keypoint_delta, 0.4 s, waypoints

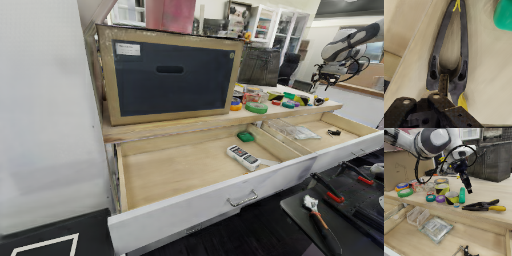R 870 199 1072, 20 95 25, -80 1 60, 60. Camera 309, 4 47 88, 100 -9 0

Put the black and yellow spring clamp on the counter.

R496498483518501481480501514
